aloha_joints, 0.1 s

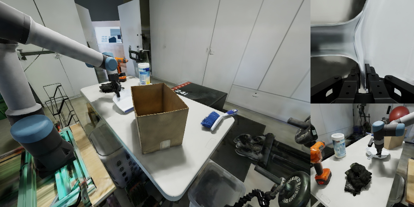R joints -169 -81 111 -111 -107 7, 448 149 59, -10 -31 -94, 11 -95 30, 7. Camera 138 -602 447, 58 62 -53, 72 -69 -2
[-2.952, -1.407, 1.935, -1.936, -1.867, 0.122, 0.09]

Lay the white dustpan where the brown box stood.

[-2.953, -1.398, 1.940, -1.943, -1.867, 0.122, 0.00]
